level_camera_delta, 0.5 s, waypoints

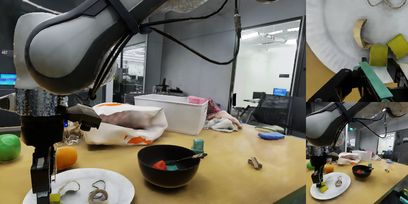R -205 251 368, 1 100 -1, 40 -1 -91, 34. Camera 279, 1 13 99, 100 -6 0

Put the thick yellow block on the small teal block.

R504508500500500500501
